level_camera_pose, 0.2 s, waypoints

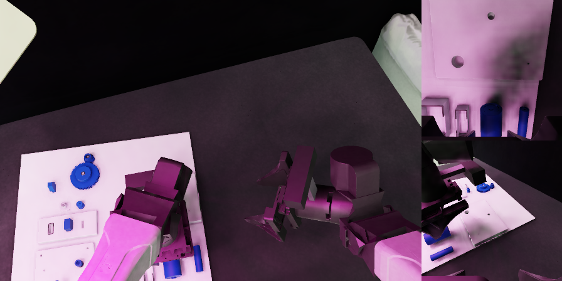R 93 661 217, -86 42 30, 33 0 94, 73. L -69 719 123, -1 99 12, 98 -2 19, 44. Camera 769, 1 89 46, 100 -1 0
R523665304414542530533500594073 L483680281499599512598498519044

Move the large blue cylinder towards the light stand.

R523665304414542530533500594074 L483682281499599511598499518044
